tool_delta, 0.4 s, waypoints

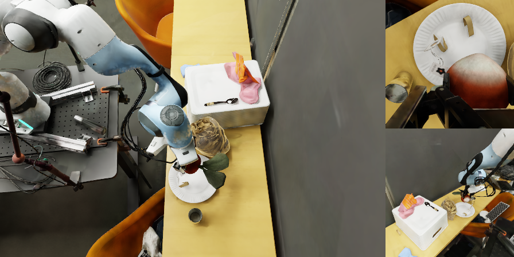R -22 1007 362, 11 99 -4, 42 -1 91, 65. Camera 1190, 0 89 45, 100 0 0

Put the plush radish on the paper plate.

R482501610498499496460
